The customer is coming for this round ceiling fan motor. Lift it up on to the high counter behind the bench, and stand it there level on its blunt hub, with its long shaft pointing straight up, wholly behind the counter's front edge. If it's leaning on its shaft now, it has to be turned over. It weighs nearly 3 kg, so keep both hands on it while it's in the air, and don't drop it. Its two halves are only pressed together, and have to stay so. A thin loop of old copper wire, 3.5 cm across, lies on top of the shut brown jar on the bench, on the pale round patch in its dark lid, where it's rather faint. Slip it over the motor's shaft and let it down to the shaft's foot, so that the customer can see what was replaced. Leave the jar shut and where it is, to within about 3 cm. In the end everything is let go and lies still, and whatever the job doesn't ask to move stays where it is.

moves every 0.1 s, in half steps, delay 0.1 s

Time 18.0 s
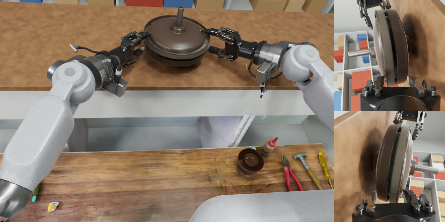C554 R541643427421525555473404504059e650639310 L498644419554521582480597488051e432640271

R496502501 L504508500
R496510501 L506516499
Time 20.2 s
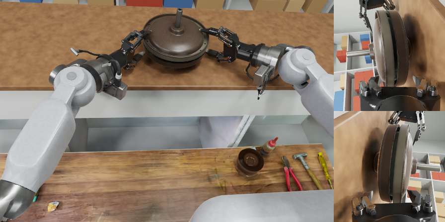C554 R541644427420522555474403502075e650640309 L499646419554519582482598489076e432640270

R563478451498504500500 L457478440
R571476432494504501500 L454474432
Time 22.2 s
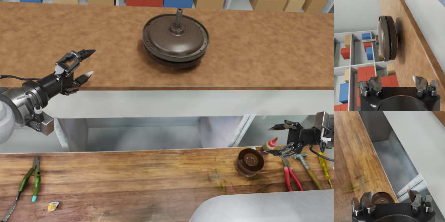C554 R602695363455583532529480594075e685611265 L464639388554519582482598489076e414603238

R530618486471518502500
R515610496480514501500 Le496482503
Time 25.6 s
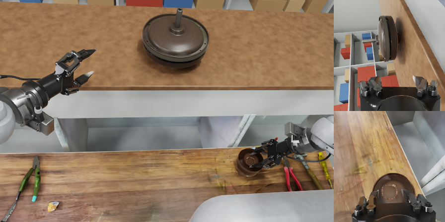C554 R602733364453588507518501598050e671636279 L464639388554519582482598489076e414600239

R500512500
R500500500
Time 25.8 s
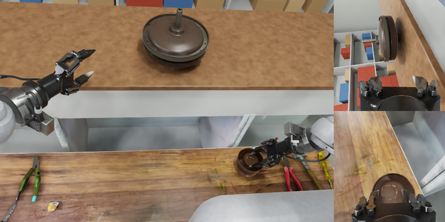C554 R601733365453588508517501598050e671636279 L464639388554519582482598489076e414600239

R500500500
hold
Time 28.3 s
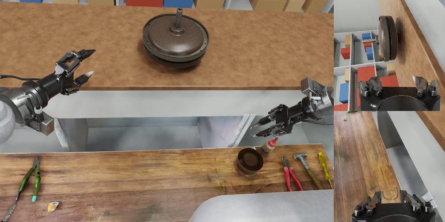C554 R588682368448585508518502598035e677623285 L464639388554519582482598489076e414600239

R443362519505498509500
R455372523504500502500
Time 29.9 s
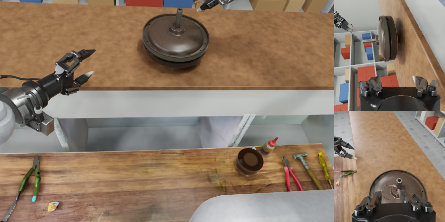C554 R529608415434574510516501599035e637558336 L464639388554519582482598489076e414600239

R458518543
R483510524
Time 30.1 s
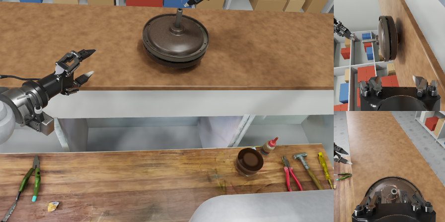C554 R523609421434574511517501599035e628558339 L464639388554519582482598489076e414600239

R493504505
R500496500
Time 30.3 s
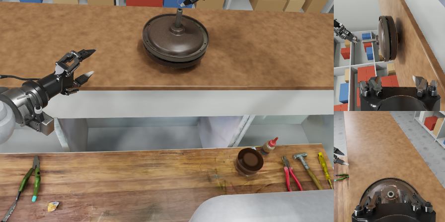C554 R522611422434574511517501598035e626558340 L464639388554519582482598489076e414600239

R498496498
R498496498
R498496498
R498496498
hold
R492510503502498502490
R487524506
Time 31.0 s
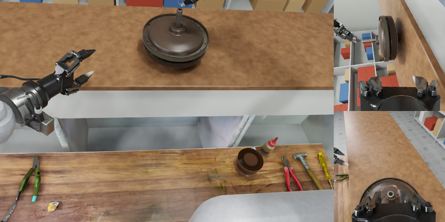C554 R521611422434574511517500599035e626559340 L464639388554519582482598489076e414600239

R491540505
R494542501
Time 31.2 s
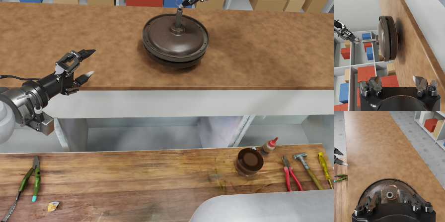C554 R520613423433573511517500599035e625560341 L464639388554519582482598489076e414600239

R498544500e496500501
R500546498e498498500
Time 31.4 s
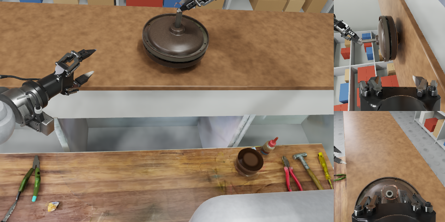C554 R520617423433573511517500599035e625561341 L464639388554519582482598489076e414600239

R502548498
R497544496
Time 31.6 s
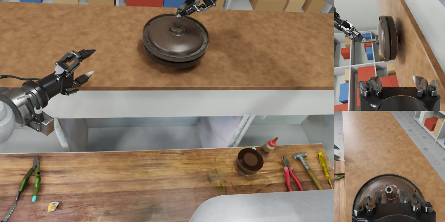C554 R520622424433573511517500599035e625562341 L464639388554519582482598489076e414600239

R500544498
R500540498
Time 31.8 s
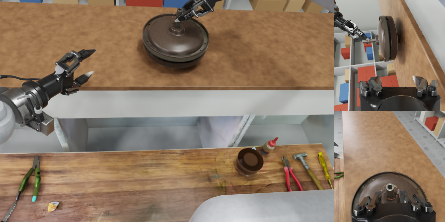C554 R520626423433573511516500599035e625563342 L464639388554519582482598489076e414600239

R500526498
R500512498
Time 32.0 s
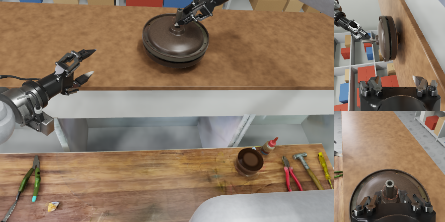C554 R520629423433573511517500599035e625564342 L464639388554519582482598489076e414600239

Re496492500
hold
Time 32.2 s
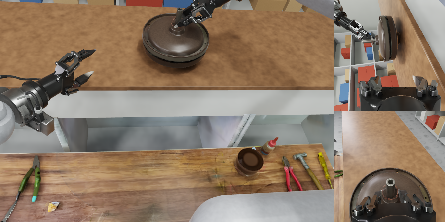C554 R520629423433573511516501599035e625565342 L464639388554519582482598489076e414600239

hold
hold
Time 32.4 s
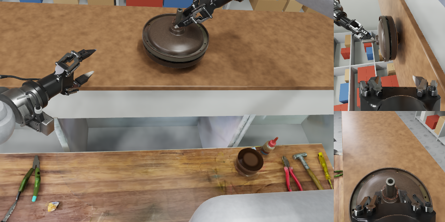C554 R520630423433573511516500599035e625564342 L464639388554519582482598489076e414600239

hold
hold
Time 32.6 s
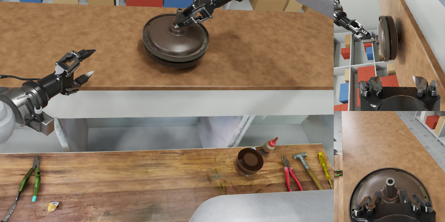C554 R520630423433573511516500599035e625564342 L464639388554519582482598489076e414600239

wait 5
R500500500500500500515
R500500500500500500515
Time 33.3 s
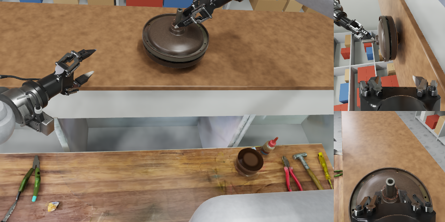C554 R520630423433574511516500599036e625564342 L464639388554519582482598489076e414600239

R500500500500500500512
hold
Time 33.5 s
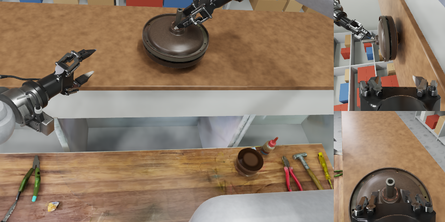C554 R520630423433574511516500599047e625564342 L464639388554519582482598489076e414600239

hold
hold
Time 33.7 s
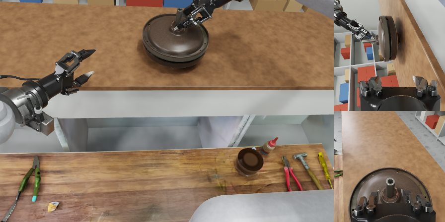C554 R520630423433574511516500599049e625564342 L464639388554519582482598489076e414600239

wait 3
R506480499
R510462497
R518436498
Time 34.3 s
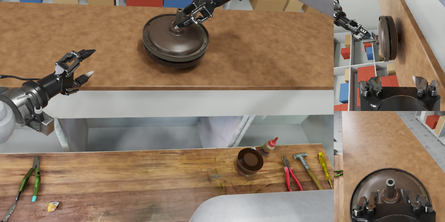C554 R520628423433574511516500599049e625563342 L464639388554519582482598489076e414600239

R523422495
R533414496
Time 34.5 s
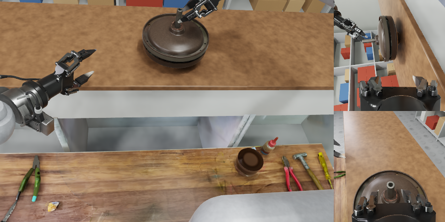C554 R522621422433574510516501599049e626559340 L464639388554519582482598489076e414600239

R541416497
R547420496
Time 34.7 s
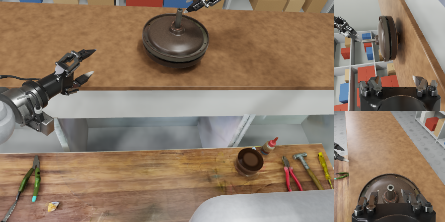C554 R525612422433574510516501599049e628556338 L464639388554519582482598489076e414600239

R549424494e518454472
R543438495e513458475
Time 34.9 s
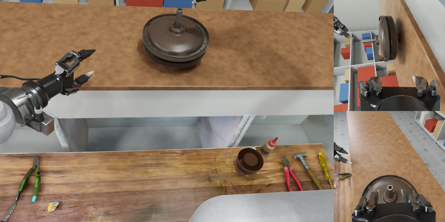C554 R530604421433573510516501599049e630552336 L464639388554519582482598489076e414600239

R536452499
R520476499
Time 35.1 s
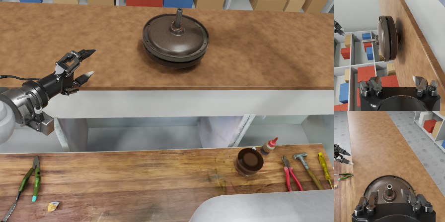C554 R534598420433573511516500599049e631548333 L464639388554519582482598489076e414600239

R510494501
hold
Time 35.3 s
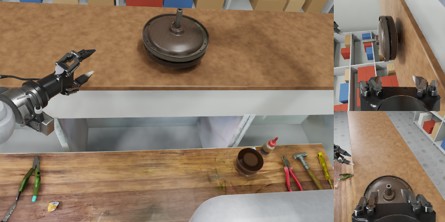C554 R535596420433573511516500599049e632547333 L464639388554519582482598489076e414600239

hold
hold
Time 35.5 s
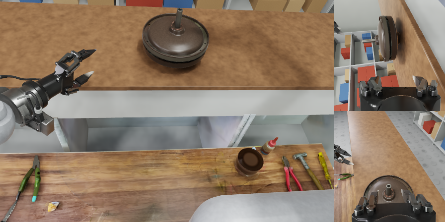C554 R535596420433573511516500599049e632547333 L464639388554519582482598489076e414600239

hold
hold
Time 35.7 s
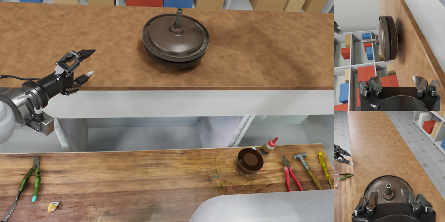C554 R536596420433573511516500599049e632547332 L464639388554519582482598489076e414600239

hold
hold
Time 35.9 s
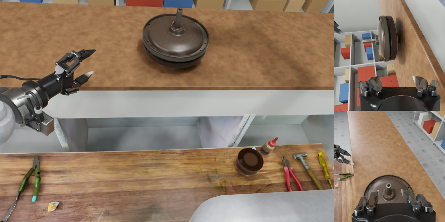C554 R536596420433573511516500599049e632547332 L464639388554519582482598489076e414600239

hold
hold
